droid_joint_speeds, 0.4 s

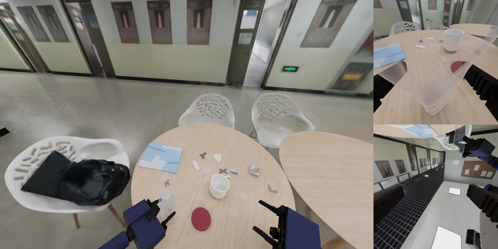R joints -134 65 108 -135 132 50 77, 274 -244 229, 57 82 9, -82 57 0, 82. L joints 98 90 -50 -118 -6 34 20, 340 84 122, 65 -68 -33, -72 -69 0, 73. Base. Camera 127 -1 725, 79 0 -61, 0 -100 0

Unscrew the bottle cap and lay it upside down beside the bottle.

[0.00, 0.00, 0.00, 0.00, 0.00, 0.00, 0.00, 0.00, -0.01, 0.06, 0.02, -0.15, 0.07, 0.20, -0.03, 0.61, 0.000, 0.000, 0.000]
